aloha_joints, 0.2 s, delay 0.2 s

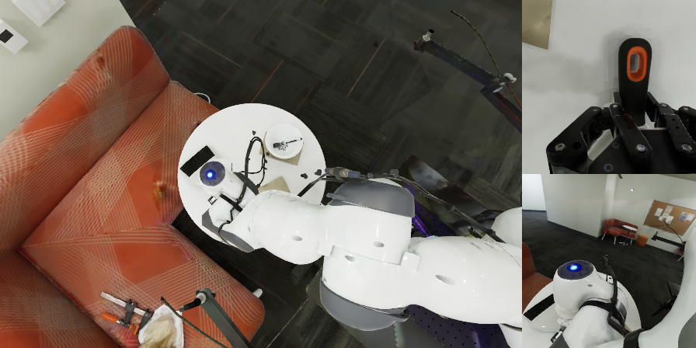R joints 33 64 -14 -92 29 154 7, 612 207 28, 1 1 -100, 13 99 1, 35. Camera 414 239 998, 15 -18 -97, -77 -64 0
[0.573, 1.118, -0.239, -1.597, 0.507, 2.687, 0.120, 0.40]

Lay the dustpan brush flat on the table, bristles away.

[0.569, 1.148, -0.247, -1.545, 0.493, 2.648, 0.128, 0.00]
